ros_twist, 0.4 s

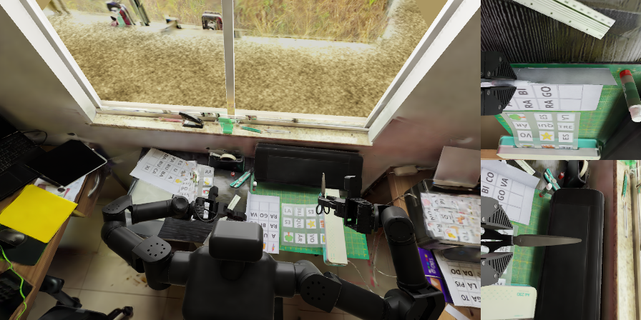R 324 -350 311, 52 26 -81, 20 -96 -18, 31. L 297 -21 61, 0 -79 -61, 0 -61 79, 9. Camera -91 -24 1310, 50 3 -87, 8 -100 1

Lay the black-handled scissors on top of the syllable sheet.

right_twist: {linear: {x: 0.038, y: 0.042, z: -0.031}, angular: {x: -0.01, y: 0.11, z: 0.00}}
right_gripper: {position: 0.000}
left_twist: {linear: {x: 0.000, y: 0.000, z: 0.000}, angular: {x: 0.00, y: 0.00, z: 0.00}}
left_gripper: {position: 0.000}
